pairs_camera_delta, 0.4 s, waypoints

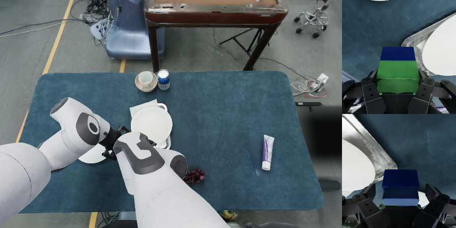R -144 178 787, -51 9 86, -43 84 -34, 85. L -188 151 777, 45 54 71, 43 -83 35, 61. Camera 884, 0 -39 -92

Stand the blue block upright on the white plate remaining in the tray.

R: position x=-12 y=+2 z=+21 rotation rx=-0.1 ry=+0.0 rz=+0.0 | L: position x=+0 y=+0 z=-1 rotation rx=-0.1 ry=+0.1 rz=+0.0 grip=-40
